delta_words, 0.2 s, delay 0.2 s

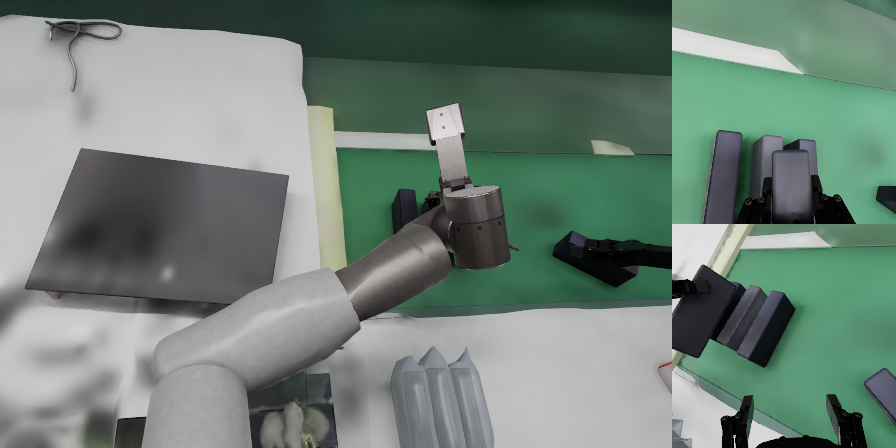R 498 582 335, -62 65 44, 78 43 46, 69. L 273 573 418, 28 68 67, 91 -41 4, 34. Camera 682, 11 85 51, 99 -13 0

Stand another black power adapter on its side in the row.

R right 56 down 23 away 20 tipaway 9 ccw 14 tipright 9 open 1 L left 81 down 9 away 27 cw 2 tipleft 18 close 34
